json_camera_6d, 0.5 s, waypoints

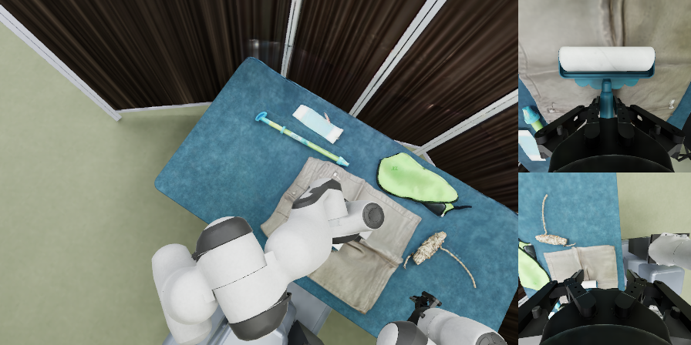R 390 381 857, -2 22 98, -65 74 -18, 85. L 254 158 1153, -14 14 98, -58 79 -19, 26. Camera 1219, 0 -22 -98
{"right": {"position": [0.390, 0.381, 0.857], "rotation": [0.758, 0.640, -0.127, -0.652, 0.736, -0.180], "gripper": 0.085}, "left": {"position": [0.254, 0.158, 1.153], "rotation": [0.803, 0.595, 0.032, -0.579, 0.792, -0.193], "gripper": 0.026}}

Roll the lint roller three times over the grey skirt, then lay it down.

{"right": {"position": [0.390, 0.381, 0.857], "rotation": [0.758, 0.640, -0.127, -0.652, 0.736, -0.180], "gripper": 0.085}, "left": {"position": [0.146, 0.087, 1.168], "rotation": [0.797, 0.604, 0.003, -0.594, 0.784, -0.178], "gripper": 0.000}}
